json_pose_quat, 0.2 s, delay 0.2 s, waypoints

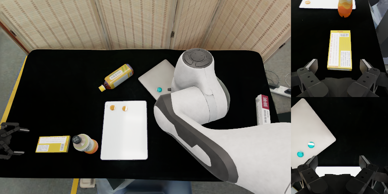R 435 -127 195, 0 -1 -100, -100 -6 0, 85. L 302 528 91, 6 -67 -74, -100 -8 -1, 85. Camera 183 -19 852, 41 3 -91, 3 -100 -2
{"right": {"position": [0.435, -0.127, 0.195], "rotation": [0.003, 0.727, -0.686, 0.001], "gripper": 0.085}, "left": {"position": [0.302, 0.528, 0.091], "rotation": [0.244, 0.682, -0.634, 0.269], "gripper": 0.085}}

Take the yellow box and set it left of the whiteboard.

{"right": {"rotation": [0.001, 0.728, -0.686, 0.000]}, "left": {"position": [0.301, 0.526, 0.094], "rotation": [0.247, 0.682, -0.636, 0.264]}}
